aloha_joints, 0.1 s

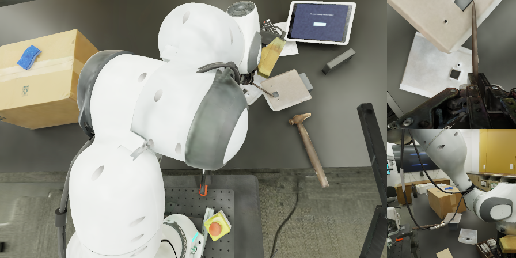R joints -25 40 2 -106 -16 146 -73, 574 -262 168, -7 -11 -99, -88 47 1, 10. Camera 147 -203 954, 28 20 -94, 3 -98 -20
[-0.432, 0.705, 0.035, -1.847, -0.272, 2.541, -1.271, 0.11]

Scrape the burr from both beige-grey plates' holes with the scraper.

[-0.452, 0.703, 0.051, -1.851, -0.257, 2.548, -1.292, 0.00]
